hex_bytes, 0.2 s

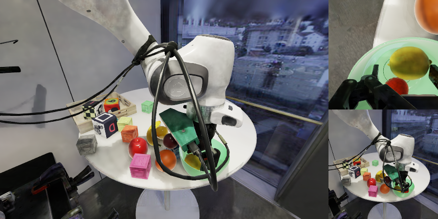R 99 349 298, 0 100 0, -35 0 94, 74. Camera 399, 0 48 88, 100 1 0

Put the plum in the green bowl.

8027FF7DA800800800279
